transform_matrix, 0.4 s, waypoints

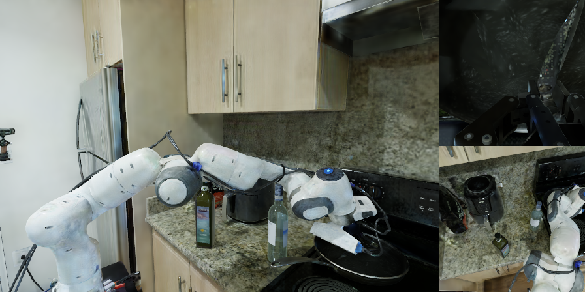R 756 -477 111, 50 -5 -86, 9 100 0, 23. Camera -33 -740 562, 61 78 -13, 79 -62 -1
matrix: -0.860 0.089 0.502 0.756 0.077 0.996 -0.045 -0.477 -0.504 0.000 -0.864 0.111; gripper: 0.023

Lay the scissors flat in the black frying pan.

matrix: -0.857 0.104 0.504 0.757 0.090 0.995 -0.051 -0.480 -0.507 0.002 -0.862 0.110; gripper: 0.000
